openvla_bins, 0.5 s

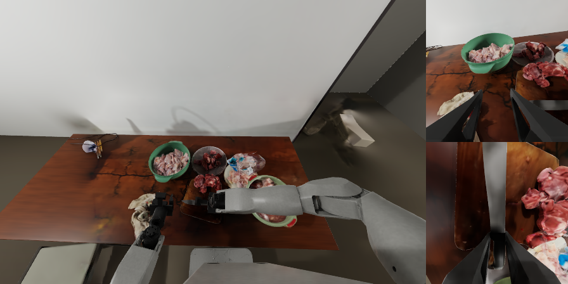R -7 365 800, -18 45 88, 7 -88 46, 28. L -246 287 713, -5 -39 92, 99 9 9, 51. Base. Camera 922, -1 -63 -77

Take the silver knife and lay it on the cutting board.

131 140 147 120 136 124 0 128 128 128 128 128 128 146 128 128 128
